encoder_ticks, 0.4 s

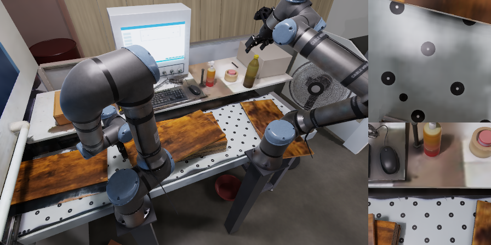R joints -73 -53 -111 -78 82 15, 370 -414 558, 48 0 -87, 1 -100 0, 88. L joints -68 -95 -148 -27 90 -77, 342 348 104, 0 0 -100, 99 16 0, 88. Camera -390 272 978, 67 -27 -70, -37 -93 0
1223,1443,784,1159,2981,2215,88,1279,962,364,1745,3072,1168,88

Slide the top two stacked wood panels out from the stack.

1226,1442,782,1161,2981,2219,88,1075,884,472,1715,3072,1060,88
